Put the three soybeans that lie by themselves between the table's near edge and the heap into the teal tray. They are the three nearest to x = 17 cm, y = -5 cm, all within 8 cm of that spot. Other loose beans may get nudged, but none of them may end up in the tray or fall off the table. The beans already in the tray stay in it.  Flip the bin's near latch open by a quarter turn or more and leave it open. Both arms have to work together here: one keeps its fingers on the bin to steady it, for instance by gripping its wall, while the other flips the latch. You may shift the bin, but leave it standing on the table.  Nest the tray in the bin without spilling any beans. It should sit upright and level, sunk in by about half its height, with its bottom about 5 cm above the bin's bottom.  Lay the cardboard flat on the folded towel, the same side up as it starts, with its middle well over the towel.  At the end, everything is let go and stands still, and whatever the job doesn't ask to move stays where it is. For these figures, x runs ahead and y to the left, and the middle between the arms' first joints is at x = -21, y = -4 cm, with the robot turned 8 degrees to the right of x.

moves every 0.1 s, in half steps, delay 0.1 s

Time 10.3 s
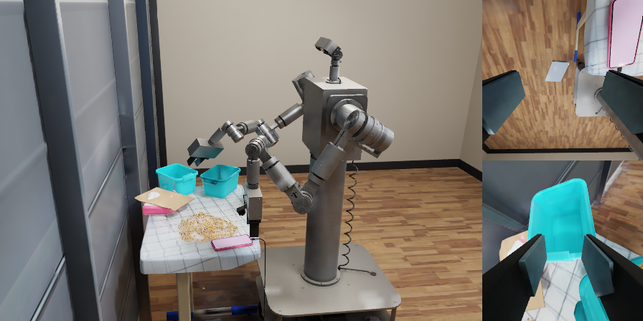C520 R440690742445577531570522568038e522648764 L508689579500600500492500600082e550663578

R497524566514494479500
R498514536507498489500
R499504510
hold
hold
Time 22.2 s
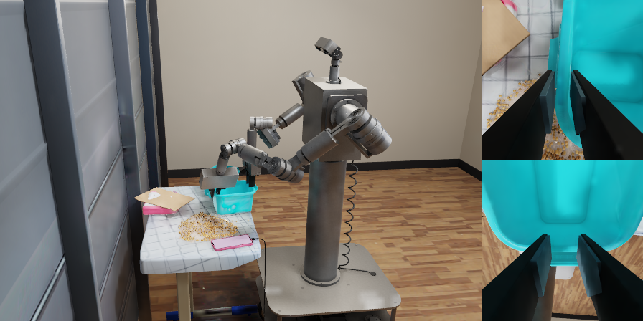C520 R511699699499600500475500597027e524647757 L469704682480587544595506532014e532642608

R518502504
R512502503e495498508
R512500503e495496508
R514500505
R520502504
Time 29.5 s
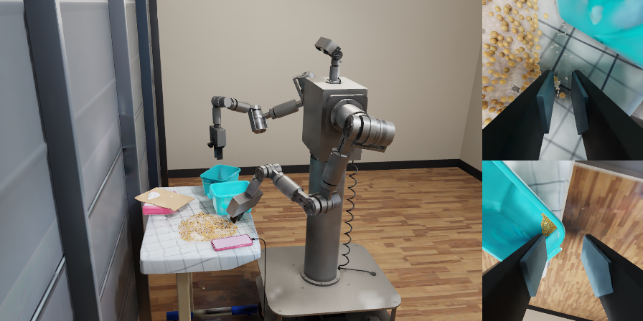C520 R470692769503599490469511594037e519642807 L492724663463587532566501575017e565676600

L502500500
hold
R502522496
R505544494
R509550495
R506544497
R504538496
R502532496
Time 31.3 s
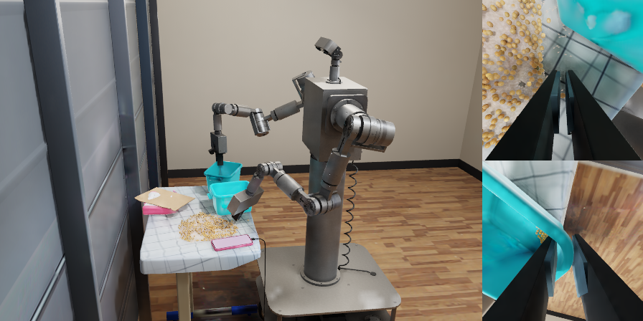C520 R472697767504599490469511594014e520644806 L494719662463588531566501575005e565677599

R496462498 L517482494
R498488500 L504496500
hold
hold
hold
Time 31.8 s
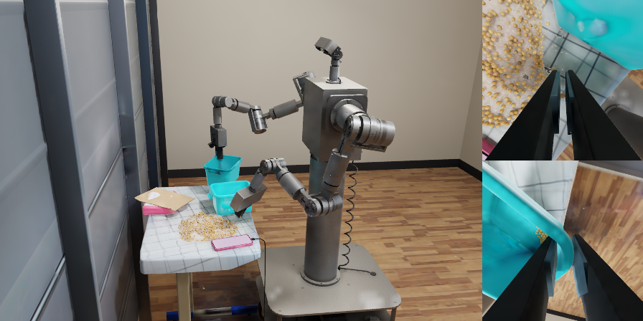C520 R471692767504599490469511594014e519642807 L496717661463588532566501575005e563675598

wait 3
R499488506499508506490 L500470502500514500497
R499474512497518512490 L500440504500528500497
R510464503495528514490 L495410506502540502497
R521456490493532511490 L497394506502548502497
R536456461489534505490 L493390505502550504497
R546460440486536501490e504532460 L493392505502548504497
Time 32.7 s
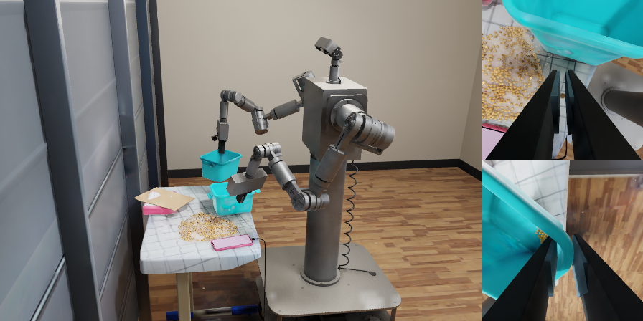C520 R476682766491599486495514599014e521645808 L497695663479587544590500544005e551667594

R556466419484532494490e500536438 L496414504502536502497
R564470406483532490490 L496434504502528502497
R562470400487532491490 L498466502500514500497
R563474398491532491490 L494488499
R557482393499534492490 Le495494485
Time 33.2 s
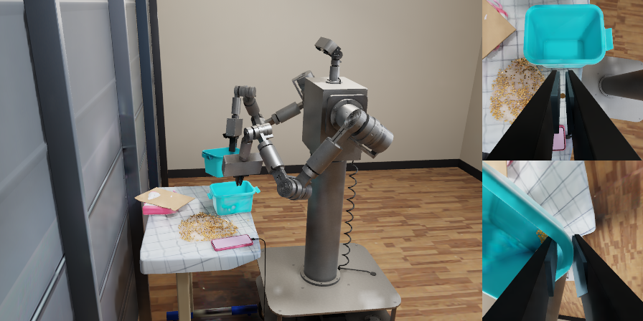C520 R492674742492597476529525592014e521650791 L496681663487587548597501525005e540656592

R553488395505534492490e500500381 Le496492483
R546492398511530493490e501490386
R540496402513530493490
R530500425513524495490
R524500442508516497490
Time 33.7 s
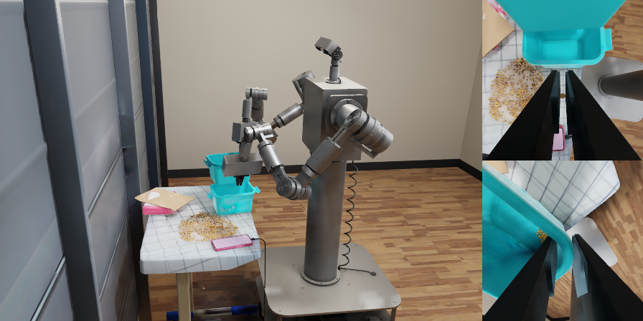C520 R503672717493599488556514582014e521649767 L497681664487587548597500525005e539655591

R513514467504510498490e497488486
R508528483502504500490e495498512
R502538498
R500542500
R500544502
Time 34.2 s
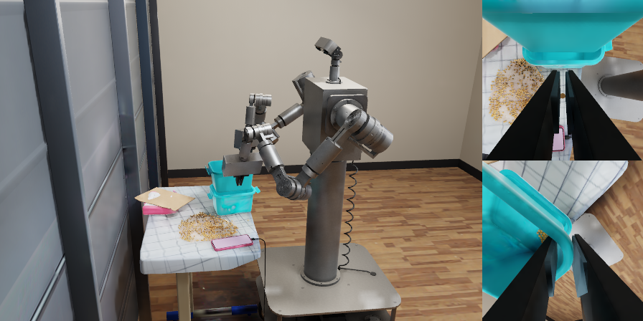C520 R505679712492599490561512579014e523649764 L496681664487587548597500525005e539655591

R500542502
R502542502 Le497496490
R502542502 Le497496490
R500540500e502508520
R500540500e500506520
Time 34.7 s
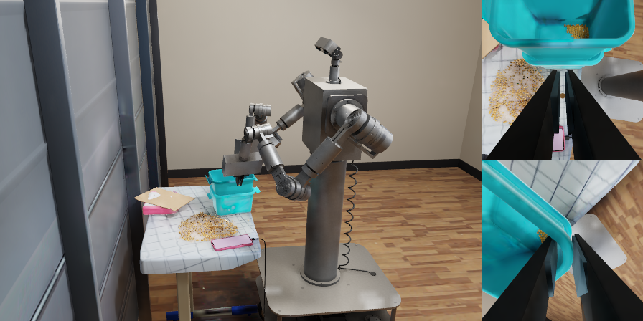C520 R505690712493599490560512579014e525654767 L497681664487587548597500525005e539654590

R500522504
R502506502
hold
hold
R500502500502500498514 L491492531504498500497
R500502500502500498514 L482484562506494501497
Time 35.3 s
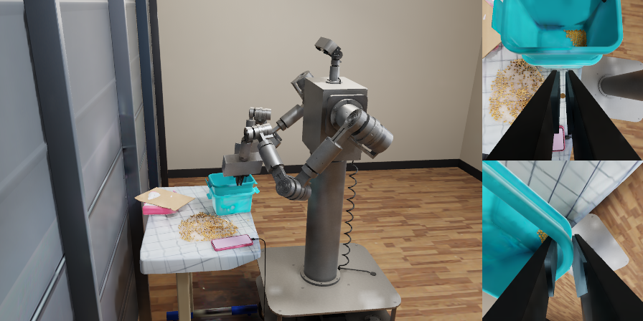C520 R505693712493599490560512579019e525654770 L495681665487587548597500526005e538653593

R502478504500500500508 L479494588508500501497
R501452506 L478508598508506499497
R498454518500500504500 L483532585500506498497
R499466532497500506500 L485552567494504501497
R498476558500498504500 L489562551494500501497e500492536
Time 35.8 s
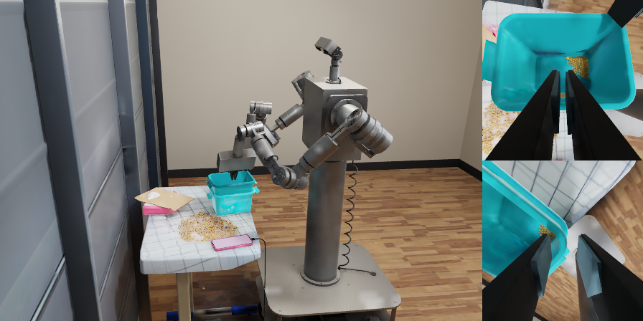C520 R505685716490599490560514579027e523652772 L490686687487585550597500524005e537650606

R494482578500498504500 L492564541494500501497e503496530
R489478585502498496540 L492564535
R485474589505500488540 L494560536
R487478573501504494540 L495556532
R494486558498504502521 L495552528
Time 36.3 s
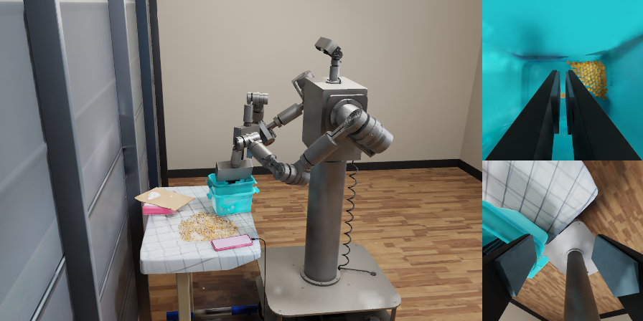C520 R503679738494599491561511579076e522652783 L487702697487587548597501524005e538649614

R499494530498502502506 L498528516
R499498508 L502506504
hold
hold
hold
L500500500500500500514
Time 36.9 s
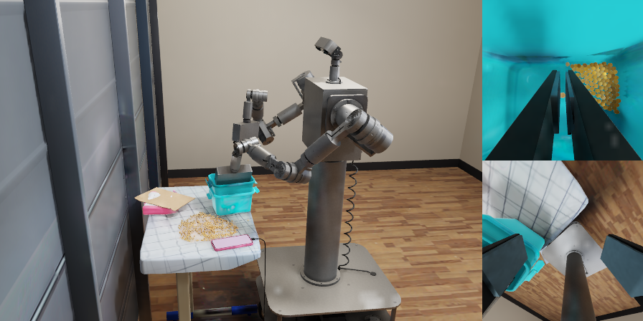C520 R502678742493599491561512578082e522652788 L487706699487587548597501524005e539649617

L500500500500500500512
L500500500500500500505
hold
hold
hold
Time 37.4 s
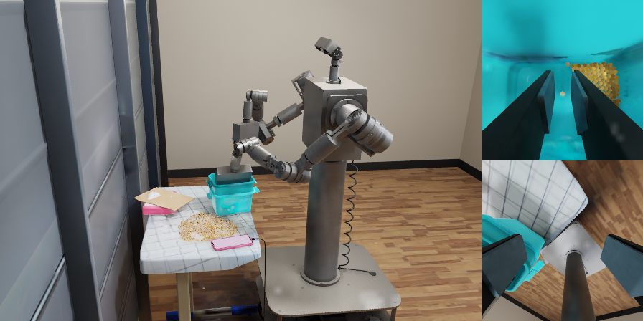C520 R502678742493599491561511578082e522652788 L487706699487587548597501524016e539650616

L504472484
L507444469
L506428458504498500500
L509424455508496501500
L509420447518494502500
L512416441528492503500
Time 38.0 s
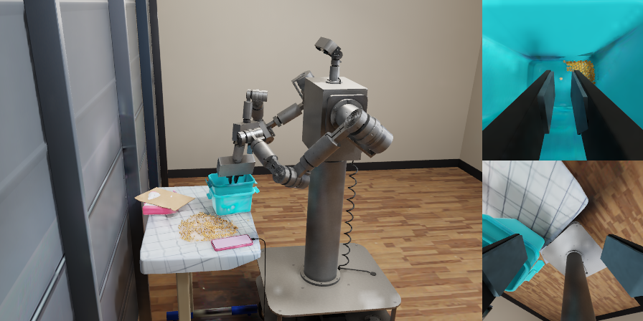C520 R502678742493599491561511578082e522652788 L490687689485583554597500526016e538652606

L513448435520496504500
L515478435508502505500
L517516433489514505500
L517546431473522507500
L526580440466514501500
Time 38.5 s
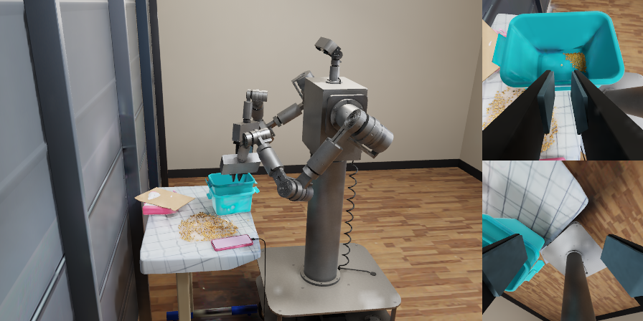C520 R502678742493599491561511578082e522652788 L494684672486582555598504519016e541657592

L537602449464506496500
L545610470469496491500e537544530
L546610483473486487500e547554549
L538590502485488488500
L526574505489494491500
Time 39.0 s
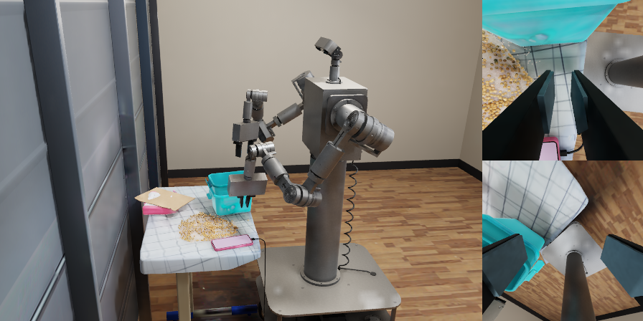C520 R502678742493599491561511578082e522652788 L504711663492595531598501522016e547664595

L511562507492496495500
L503552510e529524529
L502528504e524518522
L506508505
hold
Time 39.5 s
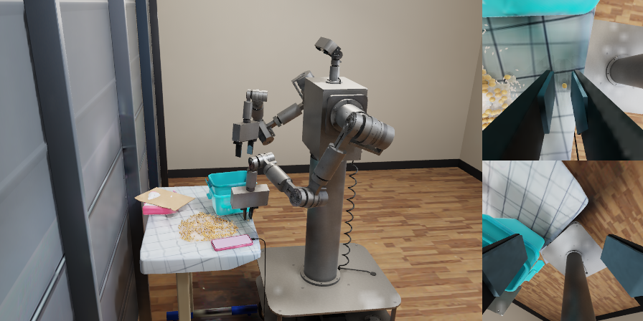C520 R502678742493599491561511578082e522652788 L506722665493596528597500524016e552668600

hold
L502510504
L503518510
L503518506
L502516502
L500510500500500500484e511508511
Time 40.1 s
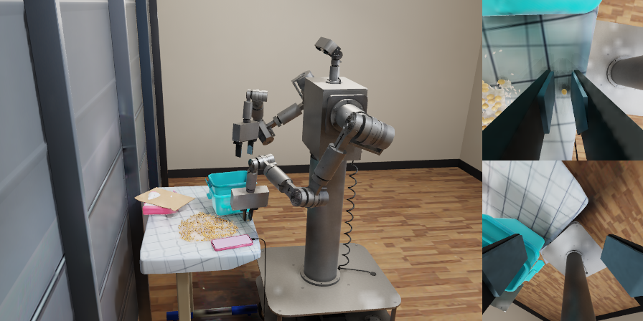C520 R502678742493599491561511578082e522652788 L506725666493596528597500524016e553669601

L500502500500500500484e509506511
L500500500500500500504
L500500500500500500506
L500504502500500500506
hold
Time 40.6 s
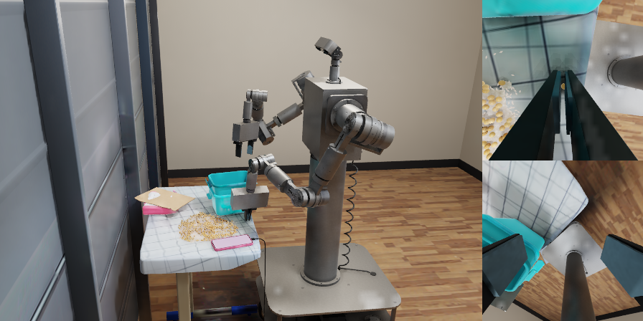C520 R502678742493599491561511578082e522652788 L505724666492596528597501524003e554669602

hold
hold
L500494500
L500488500
L499486506500500500512
L499488512500500500512
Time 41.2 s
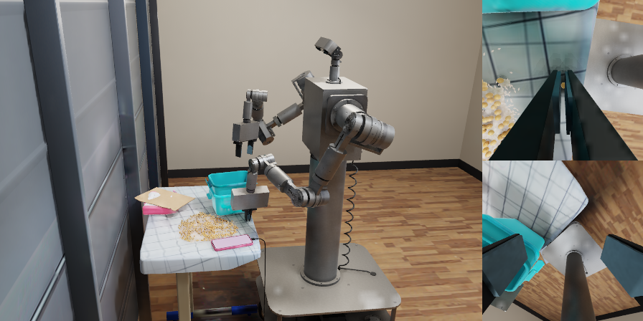C520 R502678742493599491561511578082e522652788 L506723666493596527597501524011e554669602

L499492508
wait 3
L500502502
L500504502
L502504502
L502506502
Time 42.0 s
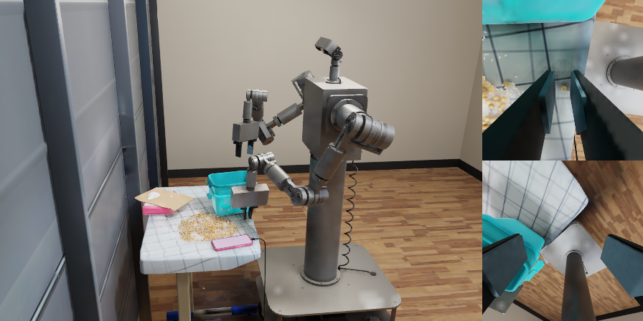C520 R502678742493599491561511578082e522652788 L506722667492596527597501524015e553669603

L502506502
L502504502
L500504500
L500504500
L500504500
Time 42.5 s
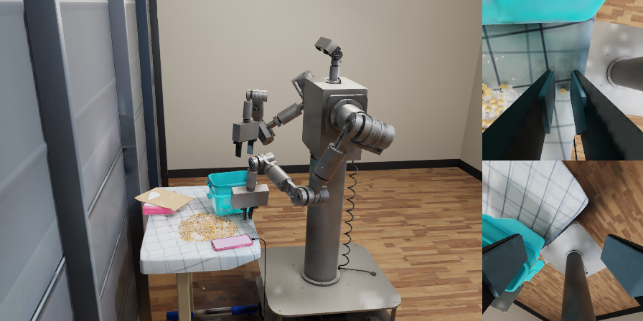C520 R502678742493599491561511578082e522652788 L506723667492596527597501524015e554669603

L500506500
L500506500
L500506500e509506507
Le507504507
L502504502
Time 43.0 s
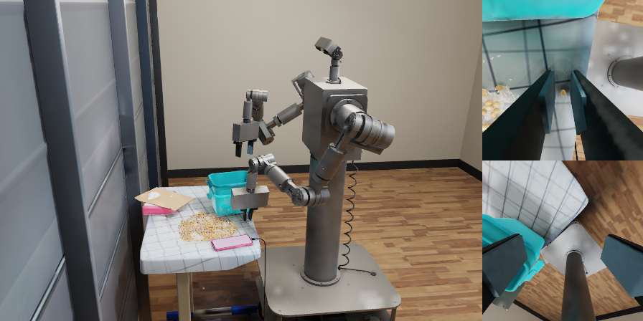C520 R502678742493599491561511578082e522652788 L506725668492596527597501524015e554669604

L500504502
L500500500
hold
hold
hold
L500500500500500500485
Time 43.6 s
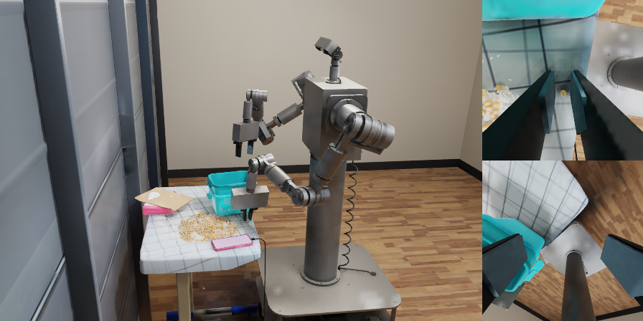C520 R502678742493599491561511578082e522652788 L506725668492596527597501524015e555669604

L500500500500500500485
hold
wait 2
L500486498
L498472496
L497466490
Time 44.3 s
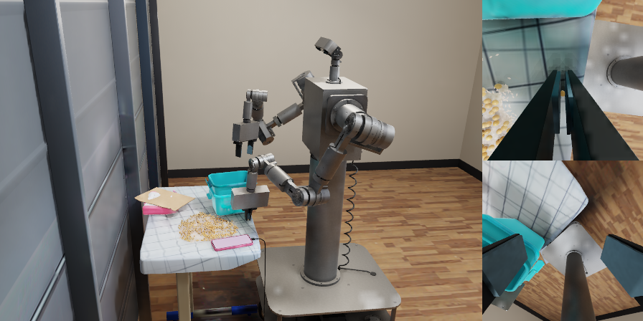C520 R502678742493599491561511578082e522652788 L506723667493596527597501524004e554669604

L496466483
L497480490
L498494496
hold
hold
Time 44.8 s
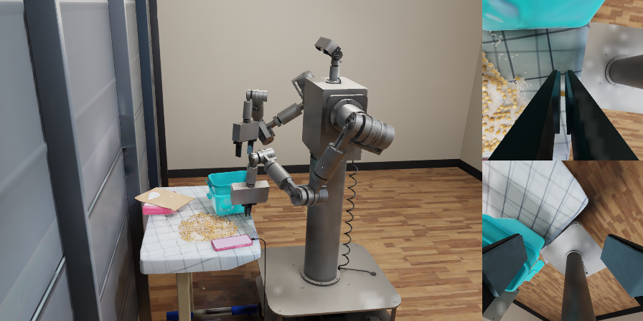C520 R502678742493599491561511578082e522652788 L506718666492596528597501523004e552668602

hold
L497468494504504504498
L493438487505506507498
L483410492511506507498
L476392502518506506498
L465392527522502500498
L459396548527498495498
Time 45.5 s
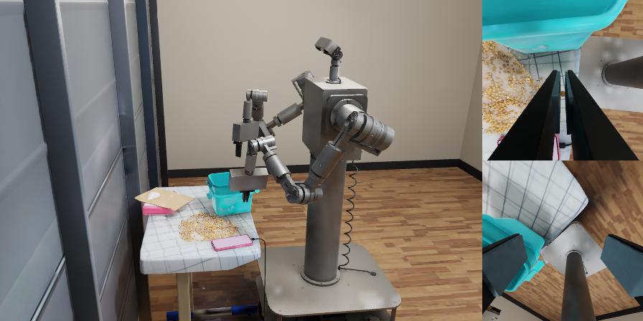C520 R502678742493599491561511578082e522652788 L501695665491591540598501520004e547662601

L460410560527496491498e449442507
L461426564525494490498e452442501
L466462555515496495498
L473492552506496501498
L480530554495496506498
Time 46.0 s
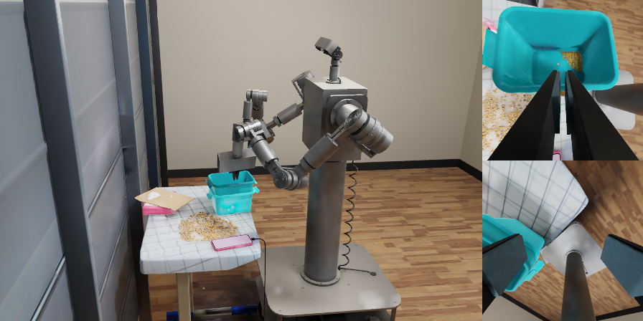C520 R502678742493599491561511578082e522652788 L492681681494583555597492523004e538652605

L484558557487498509498e492484523
L491566549489500507498e492486517
L488564537491500507498
L492562535494500503498
L494558538
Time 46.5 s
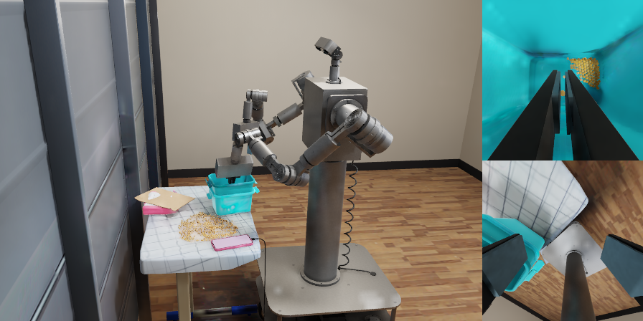C520 R502678742493599491561511578082e522652788 L488696693487587548597501525004e537649612

L495556532
L495550528
L498528516
L500506504
hold
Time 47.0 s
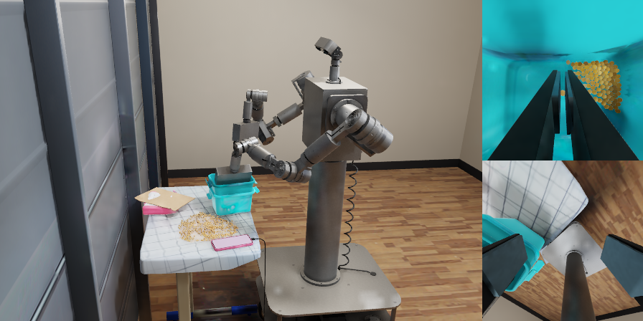C520 R502678742493599491561511578082e522652788 L487707698488587547597500525004e539649618

hold
hold
hold
L500500500500500500514
L500500500500500500513
L500500500500500500506
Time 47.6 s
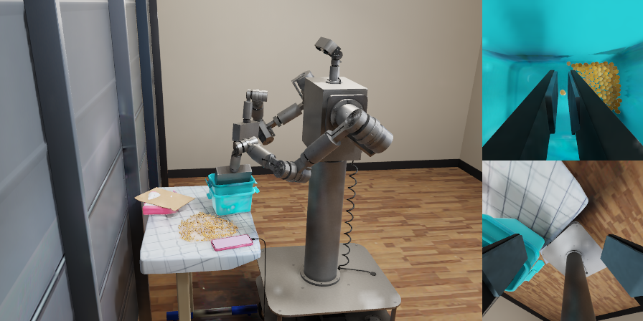C520 R502678742493599491561511578082e522652788 L487707699488587547597500525016e539649618

hold
hold
hold
L506472484
L509444469
L504430458504498502500
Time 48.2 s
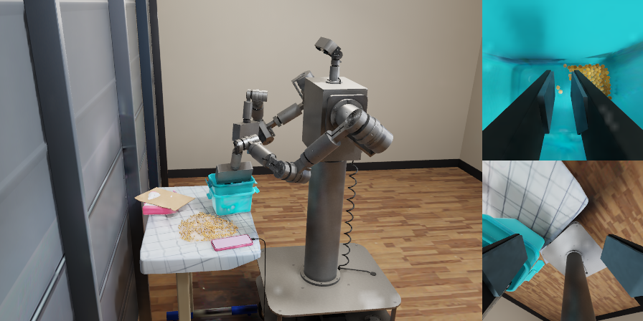C520 R502678742493599491561511578082e522652788 L488700697488587548597500524016e538649614

L505428450506498503500
L502422440511498507500
L497416433519496510500
L497444431517500508500
L499470432512506505500
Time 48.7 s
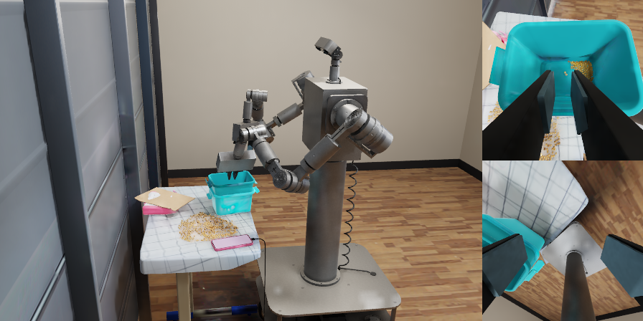C520 R502678742493599491561511578082e522652788 L489680682482579558597503526016e537652598

L501514434500518500500
L502546436492528499500
L505578432486536497500
L505598428482542494500
L497608451484542496500
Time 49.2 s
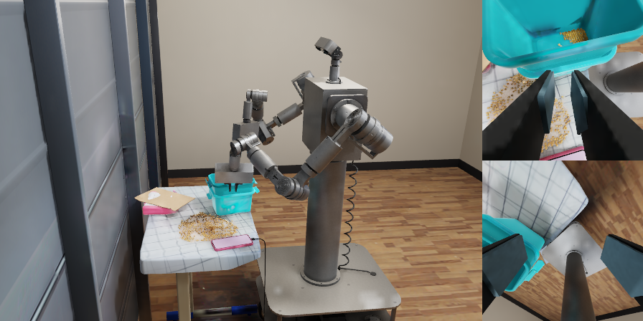C520 R502678742493599491561511578082e522652788 L491695664501584554600502495016e537651588

L489612473486540501500
L492592495492528499500
L497570508496516500500
L500554516498508500500
L504548520
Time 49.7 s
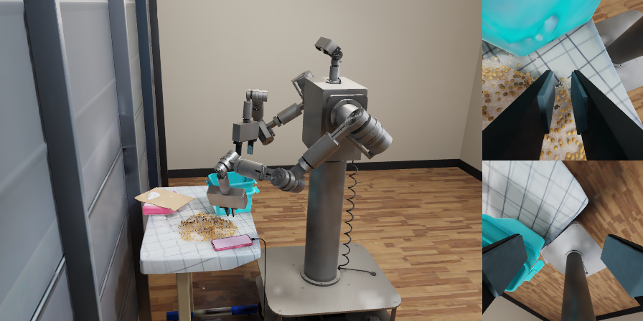C520 R502678742493599491561511578082e522652788 L489718661513588547596500473016e534647595

L505526515
L502506504
hold
hold
L502502500500502500500
L502502502
